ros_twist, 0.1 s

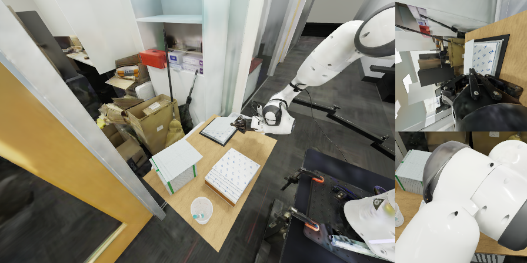R 618 -264 139, 90 -6 -43, -43 3 -90, 4. Camera 389 406 753, 44 -56 -70, -81 -58 -5

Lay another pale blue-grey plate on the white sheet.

twist: {linear: {x: 0.003, y: 0.000, z: 0.005}, angular: {x: 0.00, y: 0.00, z: 0.00}}
gripper: {position: 0.000}
